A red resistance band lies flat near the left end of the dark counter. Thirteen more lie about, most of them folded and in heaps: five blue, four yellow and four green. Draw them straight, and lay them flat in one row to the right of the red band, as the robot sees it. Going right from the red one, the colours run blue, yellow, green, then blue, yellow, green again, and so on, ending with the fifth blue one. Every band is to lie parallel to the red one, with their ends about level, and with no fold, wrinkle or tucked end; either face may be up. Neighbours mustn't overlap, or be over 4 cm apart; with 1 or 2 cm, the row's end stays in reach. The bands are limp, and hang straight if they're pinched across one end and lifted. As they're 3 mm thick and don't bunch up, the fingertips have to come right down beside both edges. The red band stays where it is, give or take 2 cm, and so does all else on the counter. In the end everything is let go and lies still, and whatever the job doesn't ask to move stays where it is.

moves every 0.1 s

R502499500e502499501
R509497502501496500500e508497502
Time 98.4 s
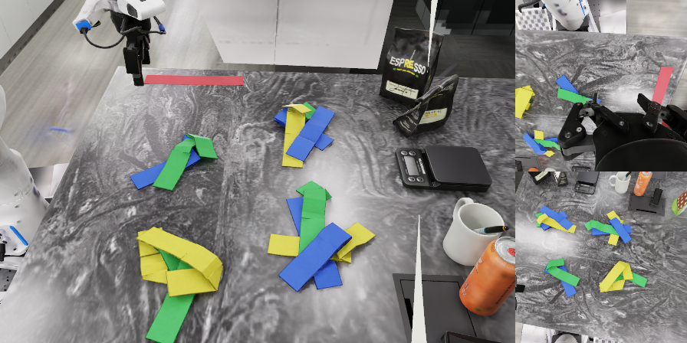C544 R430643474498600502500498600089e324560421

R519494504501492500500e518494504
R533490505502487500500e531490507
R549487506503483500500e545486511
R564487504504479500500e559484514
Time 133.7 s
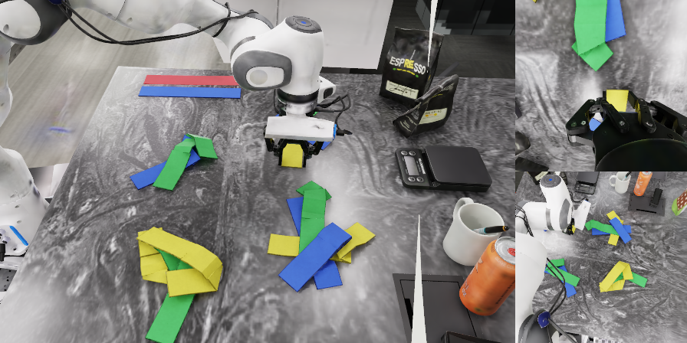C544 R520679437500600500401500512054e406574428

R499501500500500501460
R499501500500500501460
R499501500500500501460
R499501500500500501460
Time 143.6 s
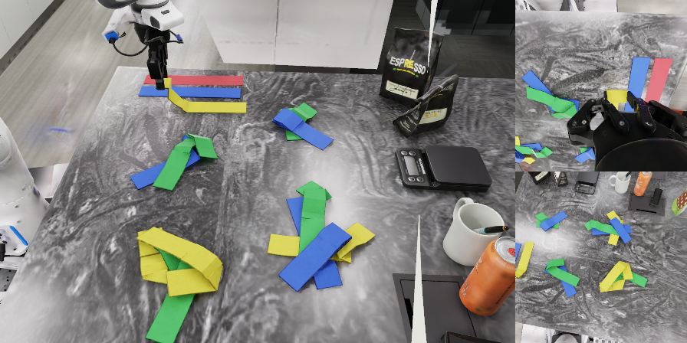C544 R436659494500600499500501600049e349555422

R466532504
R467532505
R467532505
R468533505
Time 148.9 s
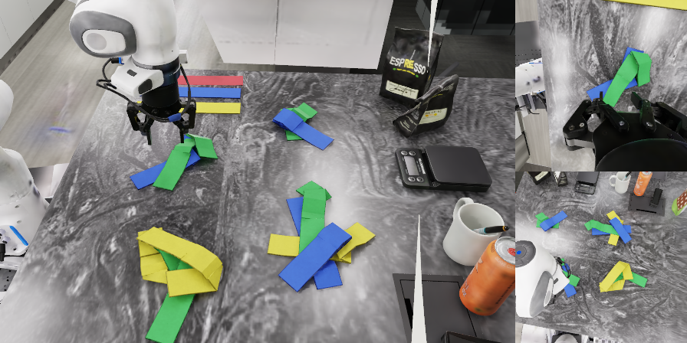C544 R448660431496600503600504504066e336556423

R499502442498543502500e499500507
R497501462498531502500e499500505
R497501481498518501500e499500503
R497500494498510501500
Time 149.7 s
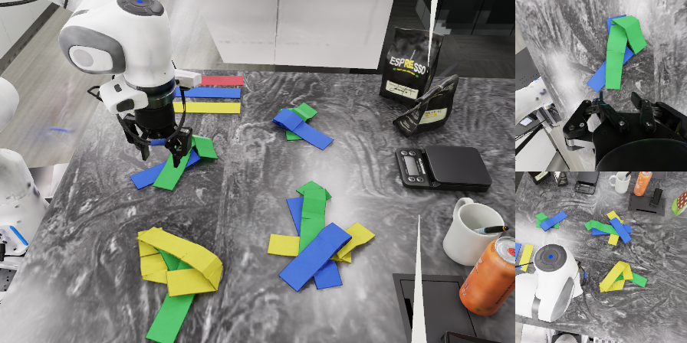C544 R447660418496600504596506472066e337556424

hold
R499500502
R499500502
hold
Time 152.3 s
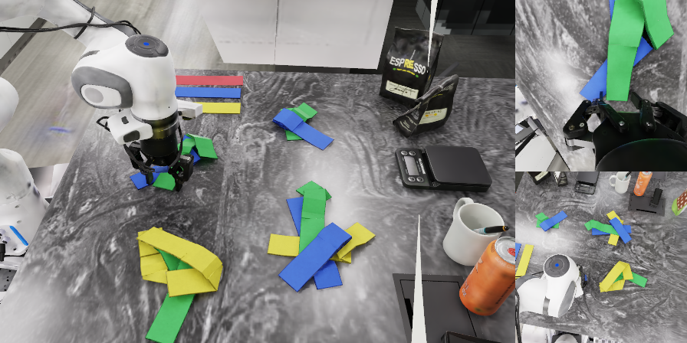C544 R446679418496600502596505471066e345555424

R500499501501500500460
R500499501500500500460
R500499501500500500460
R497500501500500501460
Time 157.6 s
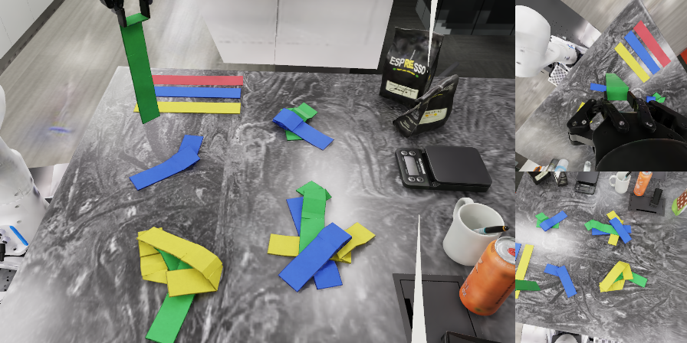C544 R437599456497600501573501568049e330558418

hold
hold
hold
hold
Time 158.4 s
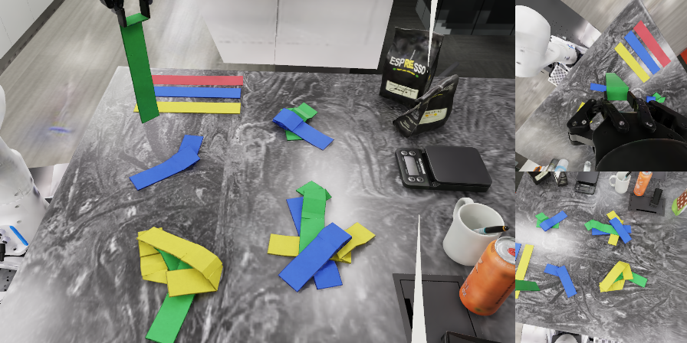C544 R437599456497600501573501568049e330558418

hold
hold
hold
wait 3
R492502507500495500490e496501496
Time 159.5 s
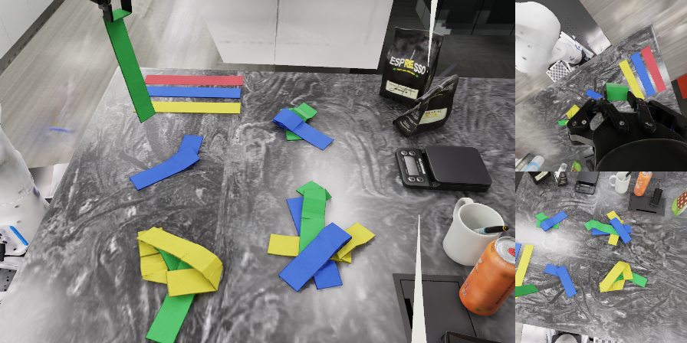C544 R421602470492600500547504588049e328560412

R392524536504444510490e481517450
R416519519504456508490e485515459
R449513505503473505490e489511474
R475509499503486504490
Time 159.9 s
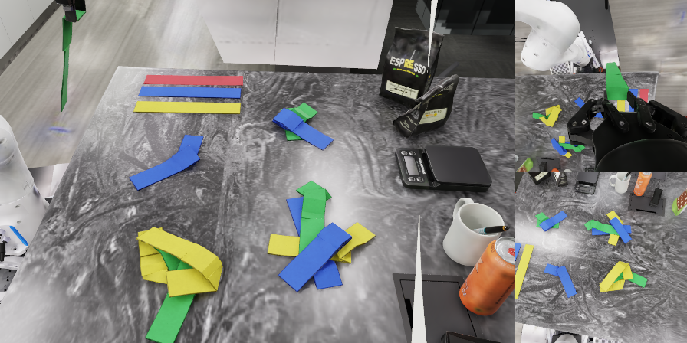C544 R398607478487599496507505600049e325563401

R490506497502493503490
R495504498502496503490
R496503499502497503490
R496502499502497503490
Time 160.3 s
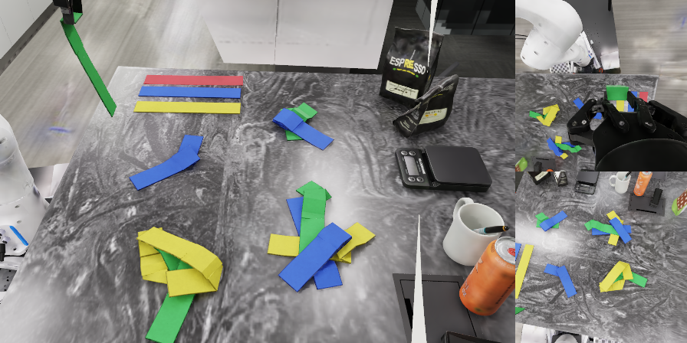C544 R397608478486599496504504600049e324564400

R496501499502498502490
R497501499
R498500499
hold
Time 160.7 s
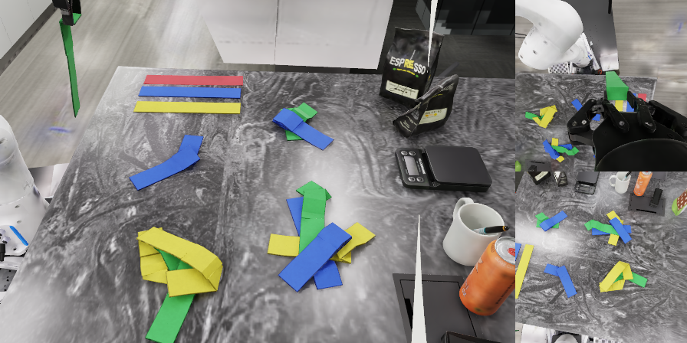C544 R396608478484599498502502600049e324564399

hold
hold
hold
hold
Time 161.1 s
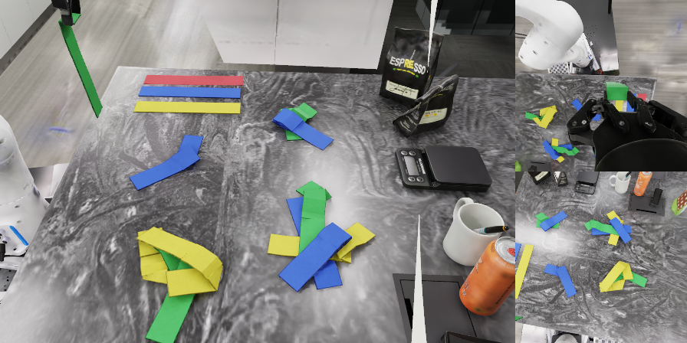C544 R396608478484599498502502600049e324564399

hold
hold
hold
hold
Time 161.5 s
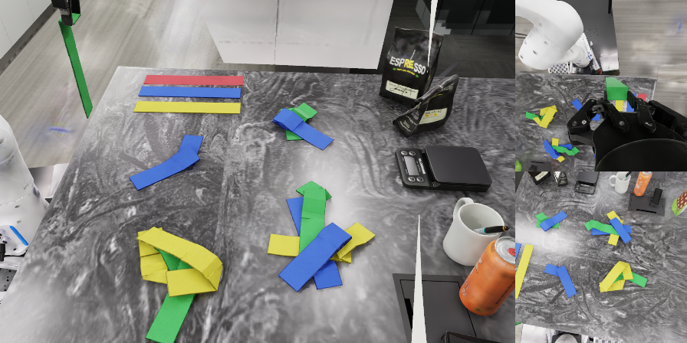C544 R396608478484599498502502600049e323564400

R503502500
R507505500499500499490
R515517500499500496490
R524528501500500493490
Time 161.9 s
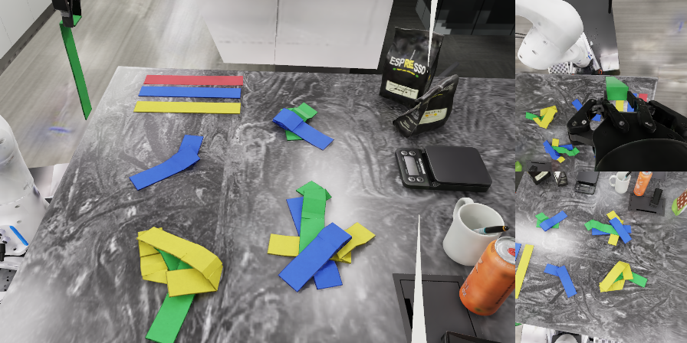C544 R397610478485599498503503600049e323564400

R537531501500500489490
R545529500500500486490
R539520499499499488490
R542511500499499490490
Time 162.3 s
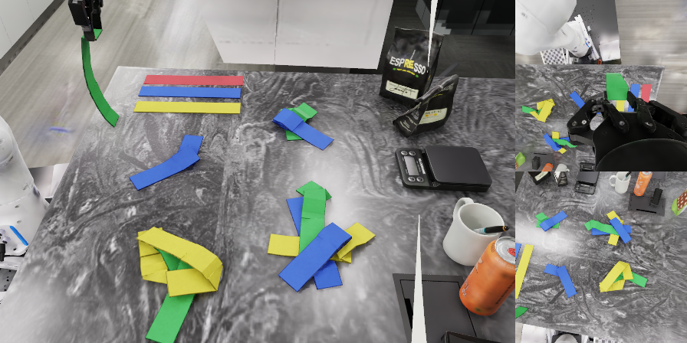C544 R406617477493600498504502600049e323564401

R546505501499499493490
R548502502500499494490
R553503502500499496490
R556503503
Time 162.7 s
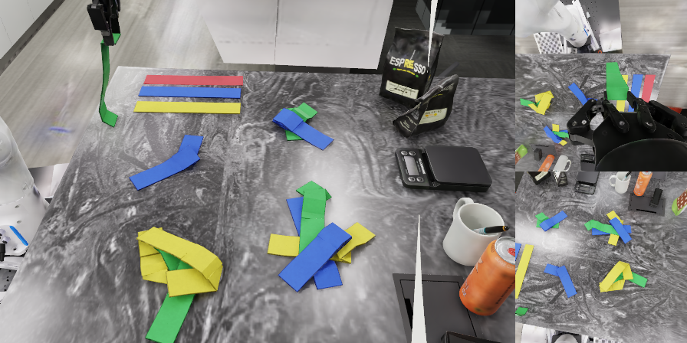C544 R418619476499600498504502600049e326562404

R554503504
R552511504
R551518505
R550524504
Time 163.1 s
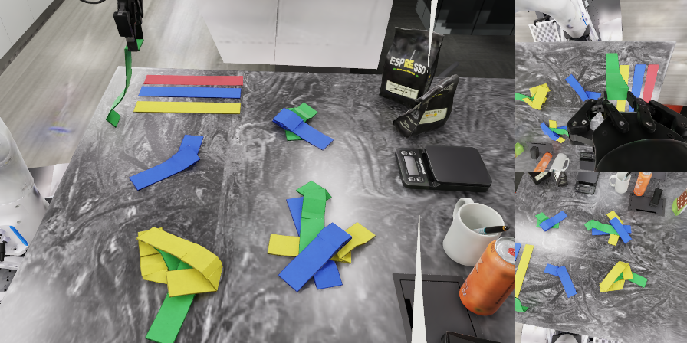C544 R430624476499600498504502600049e333558409

R548528504
R547531504
R545533504
R535525503
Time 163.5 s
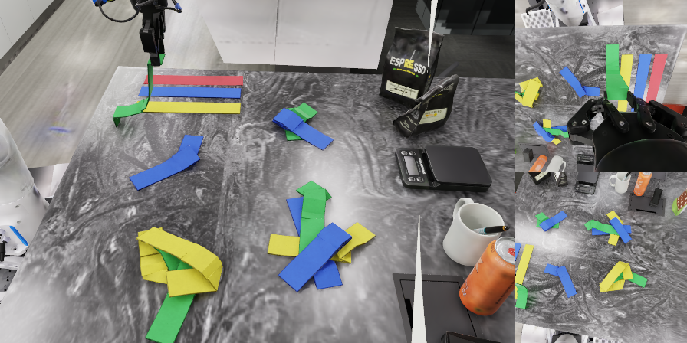C544 R441633477498600498504502600049e341556414

R535526503
R536527502499498497490
R540530502499498497490
R533524502
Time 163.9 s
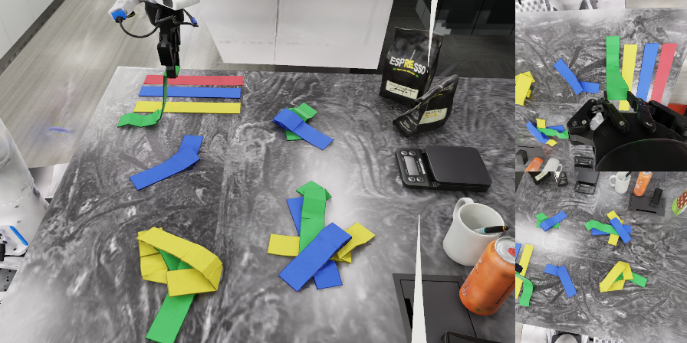C544 R449641477499600498504502600049e348555418

R534527502
R536529503
R541532503499499497490
R534525502
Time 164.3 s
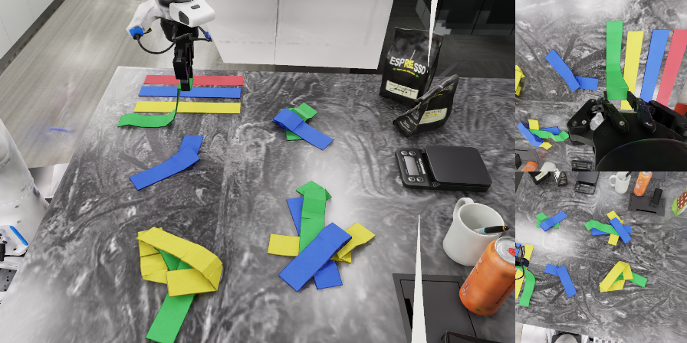C544 R457650476499600498504502600049e355555422

R536527502
R538528503499498498490
R542531503499498498490
R535525503
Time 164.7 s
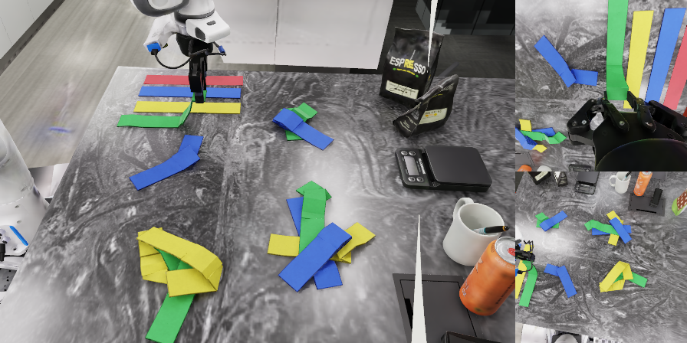C544 R465658476499600498504502600049e363555426

R536527504
R536530505
R539533506
R532526506
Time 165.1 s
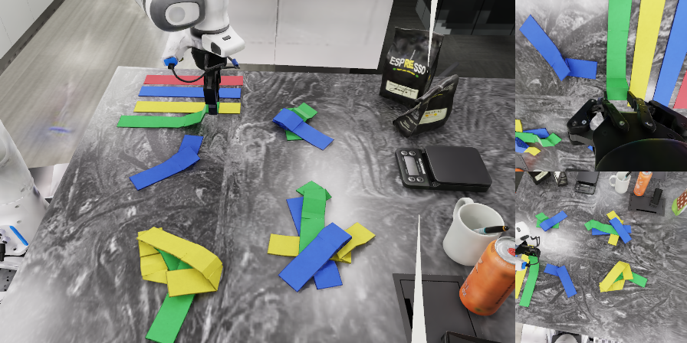C544 R471666475499600497504503600049e370557430

R533528506
R535530507
R530524507
R528519507
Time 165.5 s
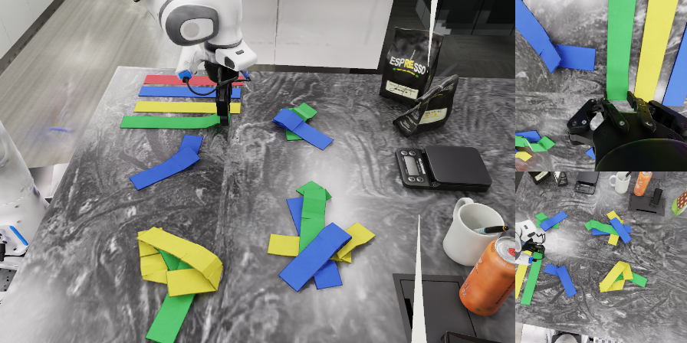C544 R479675475499600497504503600049e379559435

R526513507
R521506508501499497490
R516502507501499497490
R512500507501499497490
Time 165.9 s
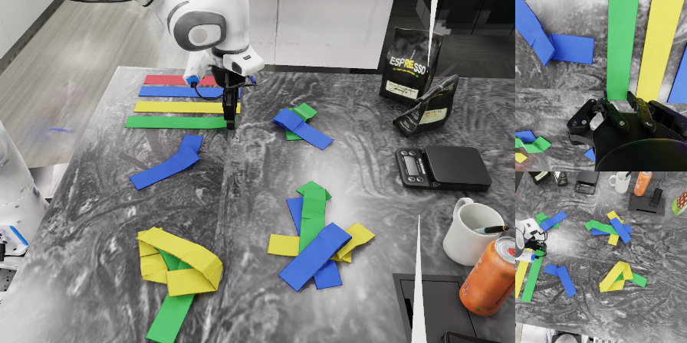C544 R482677475499600497504503600049e382561436

R510500507
R509500506
R509500506
R507500505500499498517
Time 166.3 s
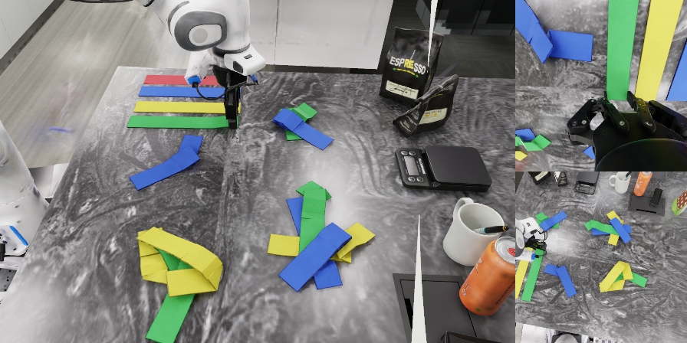C544 R483677475500600497503503600049e382561436

R504501505500499499517
R502500504500500499517
R500500502500500500512
R499499500
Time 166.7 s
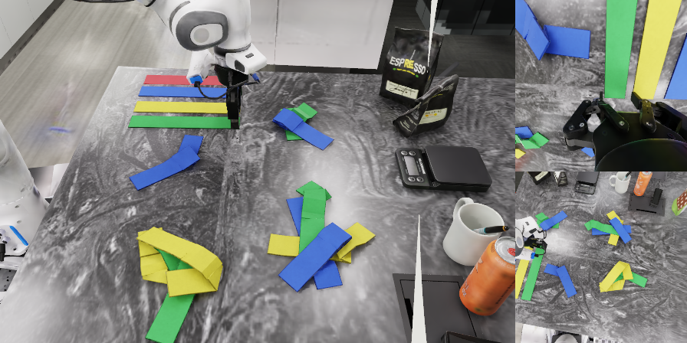C544 R485677477501600497503502600066e383561437

R499497499
R499485499
R498473499
R496451499
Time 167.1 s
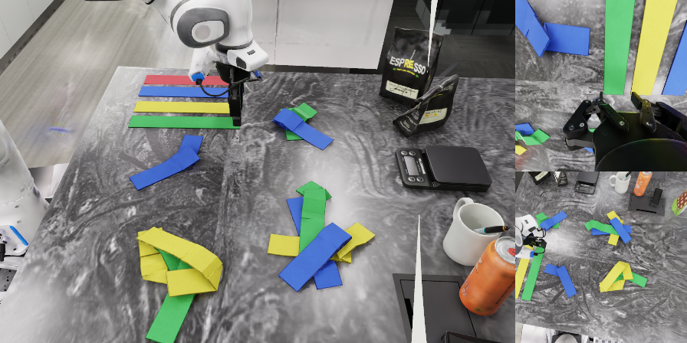C544 R487674477502600498503502600066e383561437

R493433498
R491443496
R490461495
R489483494
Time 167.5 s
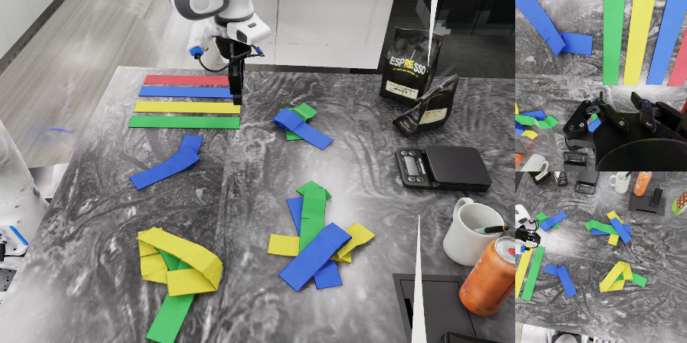C544 R487659478503600499503501600066e379559435

R490496494
R491500494498500502500
R492500494498500502500
R493500495
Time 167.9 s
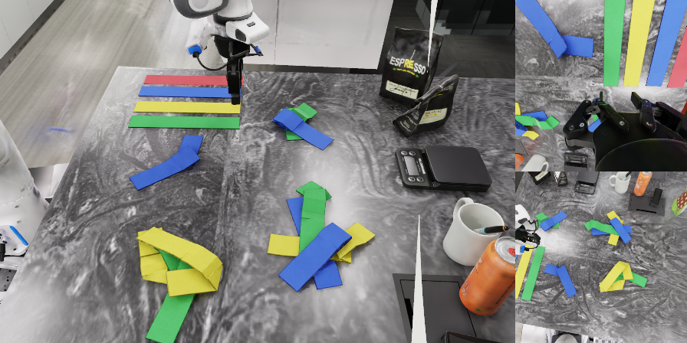C544 R486659478501600499503501600066e378559434

R495499495
R497499496
R498498497
R498498497
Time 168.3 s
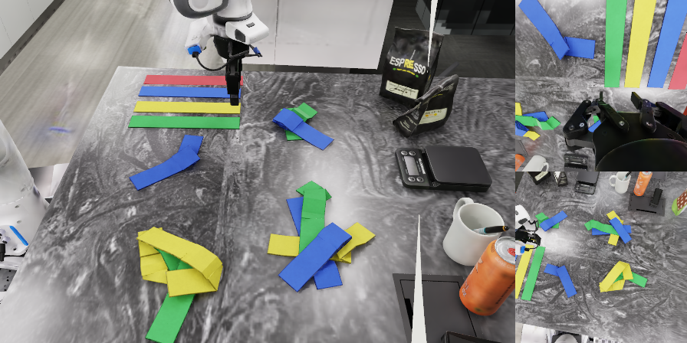C544 R485659477501600498503502600066e378559434

R498498498
R498499499
hold
hold
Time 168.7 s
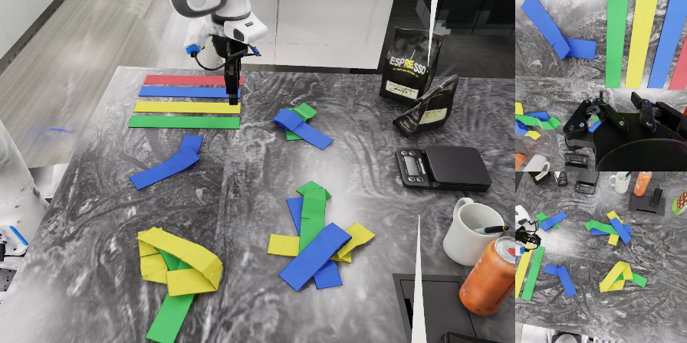C544 R484659476501600497502503600066e377559434

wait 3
R500499497e499499499
R495496488500497500500e492497493
R487492473501494501500e482493485
R477487456502489501500e468490476
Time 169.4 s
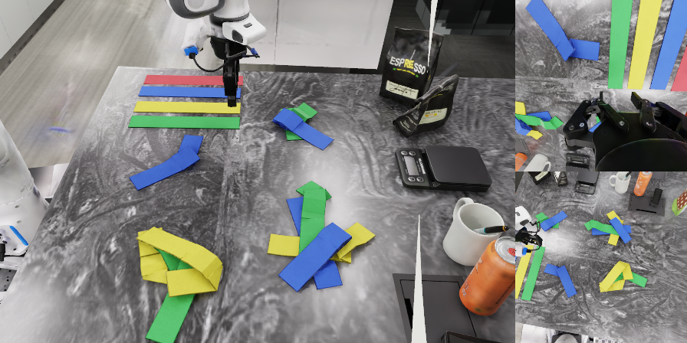C544 R483658473501600497500503600066e375558432

R465484442503485501500e453488469
R453483432504481501500e438488465
R441485427504478501500e425491466
R431489427503476500500e415496470
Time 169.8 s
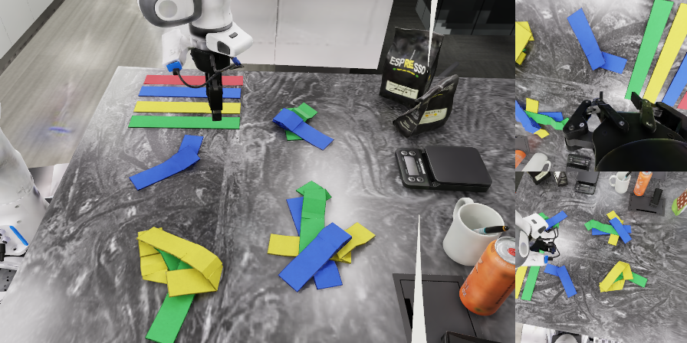C544 R472654452499600499484501599066e360555424

R425495431503475499500e408503478
R422501437502474499500e405510486
R422508443502475498500e406516496
R426513451501477498500e411522504
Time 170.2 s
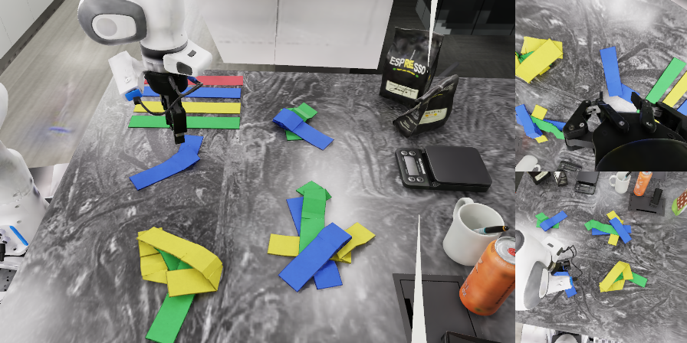C544 R450655432498600500461499592066e337557419

R433516459501479497500e420525511
R443516468500482497500e431526515
R456513477500485497500e445524516
R471509486501489498500e462518514
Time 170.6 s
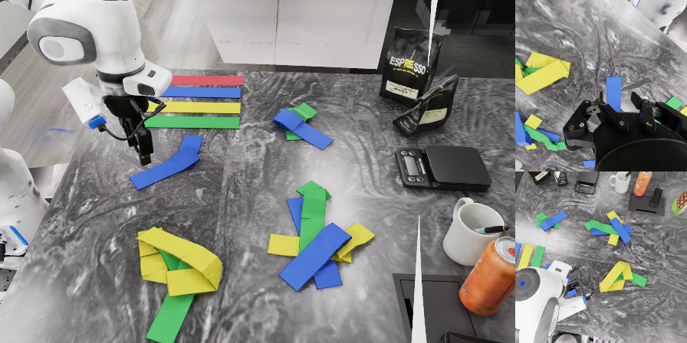C544 R433660422498600499447500585066e318563422

R485503494501493498500e478511510
R495500499501496498500
R500498502501497499500
R503497502502498499500
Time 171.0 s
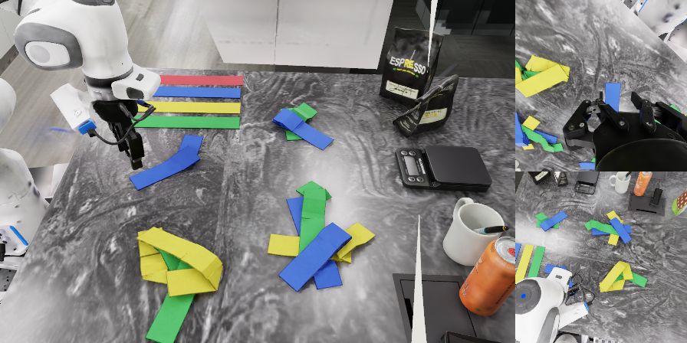C544 R430661421500600498444501583066e313565423

R504497502
R504497502
R504497501
R504497501
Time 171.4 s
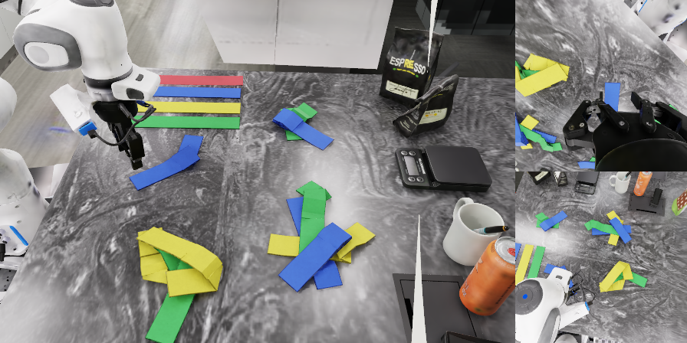C544 R430661421500600500443500582066e313565424

R504497501
R504498501
R503499501
R502500500
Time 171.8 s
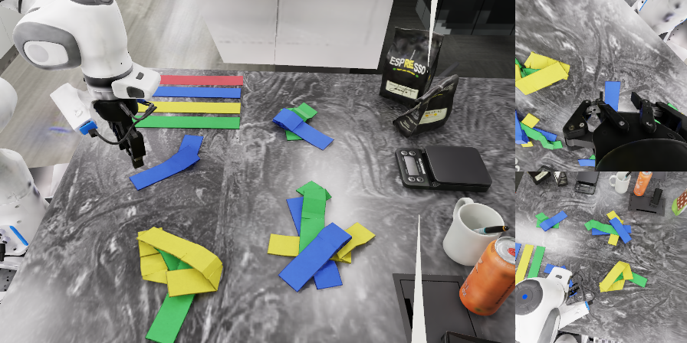C544 R431660421500600500443500582066e313565424

hold
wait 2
R501516500
R501531500
R499536500
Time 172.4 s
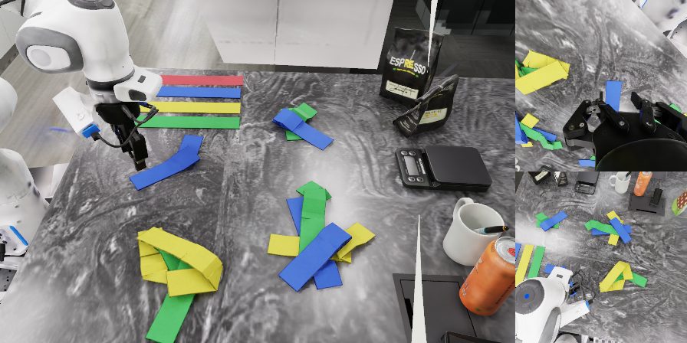C544 R432663421501600500443500582066e315564424

R497541500
R497541500
R497535500
R497530500
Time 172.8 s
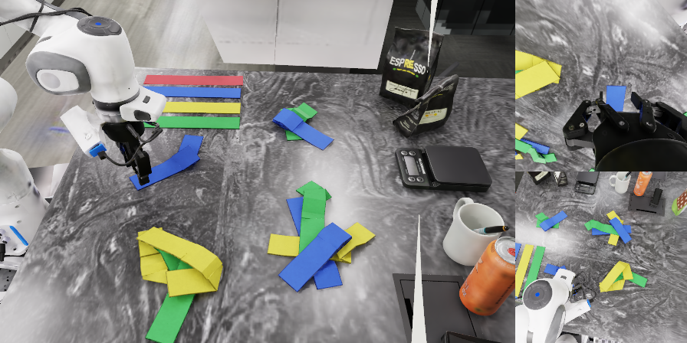C544 R432674421500600500443500582066e320562424

R497522500
R498515500
R498510500
R497507501
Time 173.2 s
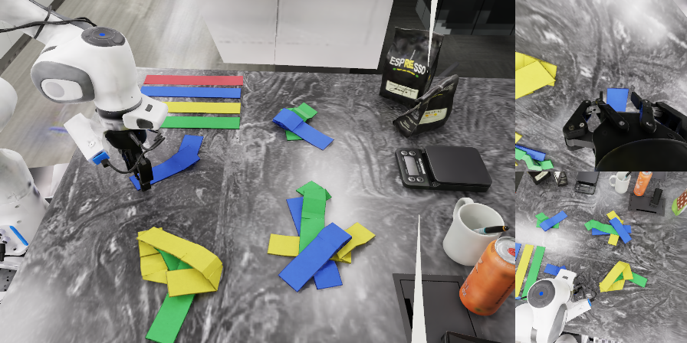C544 R432678421500600500443500582066e323560424

R497506501
R497505501
R497505501
R497505501
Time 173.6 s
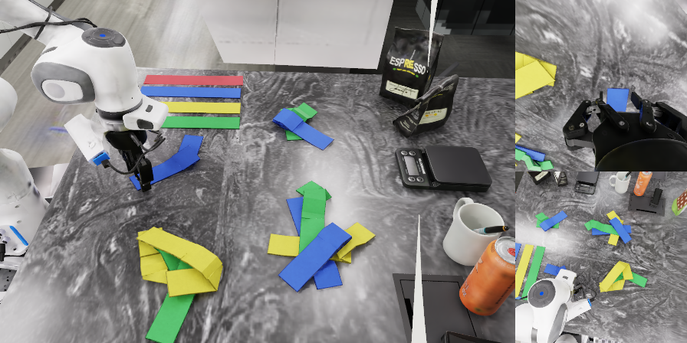C544 R432678421500600500443500582066e323560424

R497505501
R497504501
R498503501
hold
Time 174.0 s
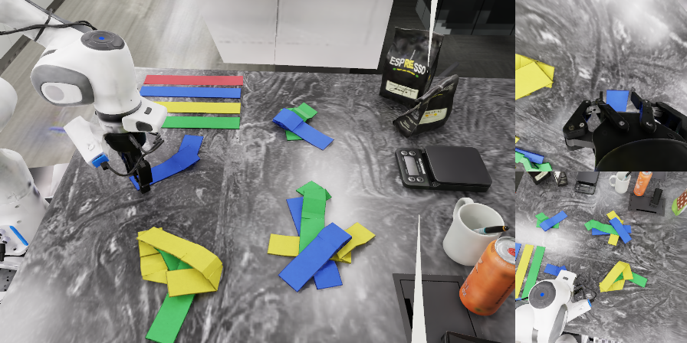C544 R431680421500600500443500582066e323560424

R499500501500500500460
R500499501500500500460
R500499500500500500460
R498499500499500501460
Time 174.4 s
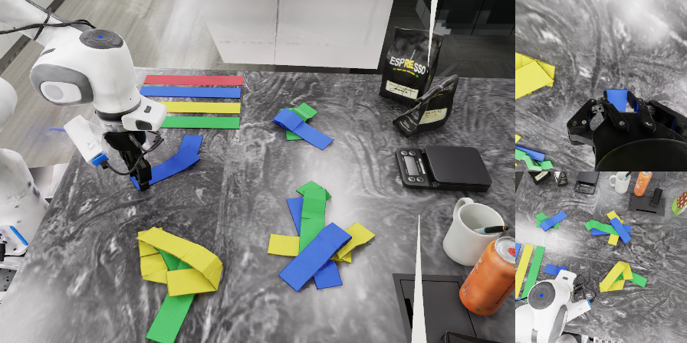C544 R431679421501600501443500582049e323561424

R497499500499500501460
R497498500499500501460
R497494500499500501460
R497489500
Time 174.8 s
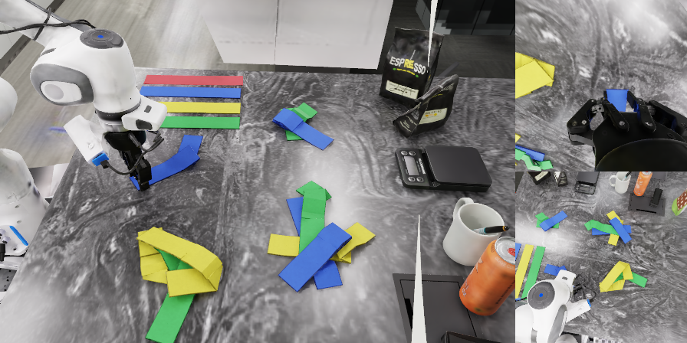C544 R431679421501600500443500582049e323561424

R497478499
R497468499
R503454505
R510443510
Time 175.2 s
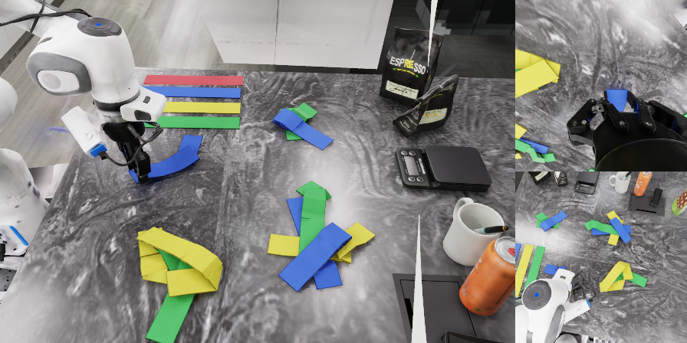C544 R432674421501600500443501582049e320562424

R516435516500504501490
R519431520500509502490
R522430523500512502490
R523430524500514503490
